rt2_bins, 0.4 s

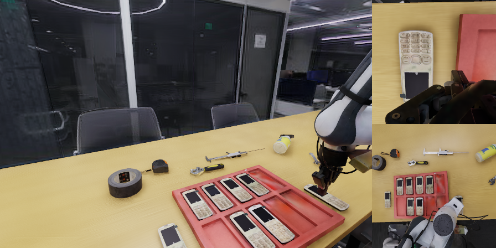R 335 -181 64, 0 -1 -100, -1 100 -1, 0. Camera 67 458 473, 86 -40 -31, -42 -91 0

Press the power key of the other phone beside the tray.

0 123 85 110 129 128 127 255
